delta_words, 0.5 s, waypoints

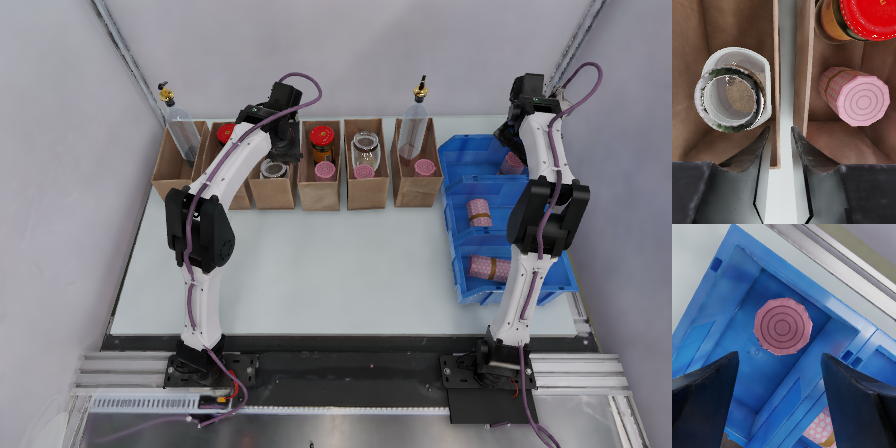R 449 801 682, 48 79 38, 56 6 -83, 69. L -133 785 654, 2 84 54, 100 -2 0, 17. Camera 951, -2 86 51, 100 2 0

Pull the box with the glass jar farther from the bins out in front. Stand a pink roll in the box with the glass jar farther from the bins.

R right 1 up 3 tipaway 0 open 1 L tipaway 0 open 1
